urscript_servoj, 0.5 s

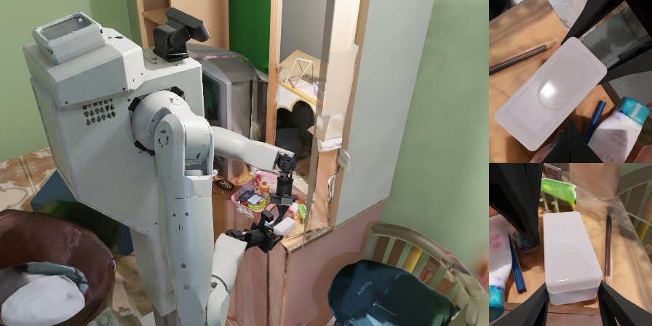R joints 22 -33 37 108 -25 3 -40, 382 -140 14, 93 1 -36, 1 -100 0, 42. L joints 39 20 -71 -82 -17 17 79, 436 -99 33, -34 -29 -89, -80 59 11, 0. Camera -426 -1042 1155, 49 67 -56, 81 -59 0
servoj([0.3795, -0.5765, 0.6542, 1.8782, -0.4389, 0.0595, -0.6982]) # right
rq_move(137) # right
servoj([0.6831, 0.3505, -1.2313, -1.4225, -0.2882, 0.2943, 1.3702]) # left
rq_move(255) # left

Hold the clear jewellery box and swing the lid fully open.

servoj([0.3968, -0.5594, 0.6331, 1.8797, -0.4279, 0.0453, -0.6814]) # right
rq_move(163) # right
servoj([0.6912, 0.3549, -1.2363, -1.4494, -0.2572, 0.2884, 1.3414]) # left
